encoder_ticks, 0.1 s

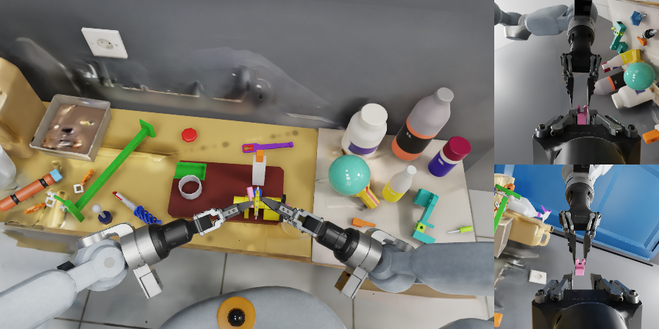R joints -7 16 -90 113 -47 -23 64, 357 -107 279, 58 76 30, -42 -3 91, 28. L joints 3 -30 71 -114 57 -5 -32, 359 -69 279, 17 -98 3, 39 4 -92, 16. Camera 84 -4 991, 45 -10 -89, -23 -97 0
1966,2229,1021,3334,1513,1791,2777,28,2079,1703,2857,754,2701,1988,1683,16

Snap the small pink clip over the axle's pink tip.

1954,2201,1008,3322,1502,1801,2809,28,2079,1703,2857,754,2701,1988,1683,0
